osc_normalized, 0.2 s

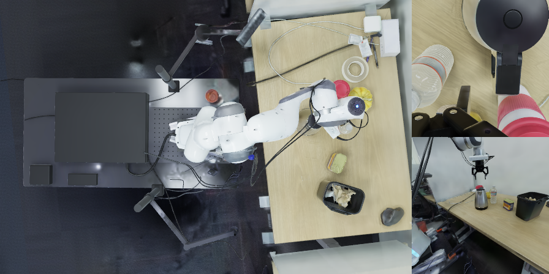R 574 106 263, 0 0 -100, -64 77 0, 86. Camera 54 -12 1997, -2 0 -100, 100 1 -2

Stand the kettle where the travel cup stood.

[-0.005, -0.008, -0.169, -0.001, 0.002, -0.005, -0.32]
